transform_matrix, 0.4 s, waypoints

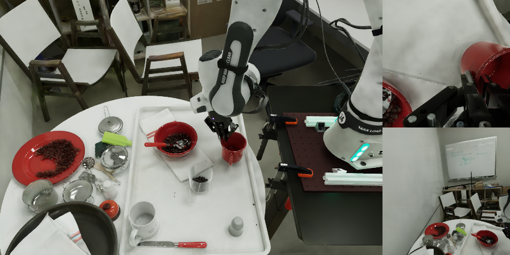R 360 -106 96, -19 11 -98, -82 53 21, 8. Camera 458 556 889, 2 -67 -74, -100 -3 0
matrix: -0.538 -0.822 -0.186 0.360 -0.843 0.528 0.106 -0.106 0.010 0.214 -0.977 0.096; gripper: 0.008

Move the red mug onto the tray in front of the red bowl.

matrix: -0.531 -0.829 -0.175 0.371 -0.847 0.519 0.112 -0.110 -0.002 0.208 -0.978 0.073; gripper: 0.000
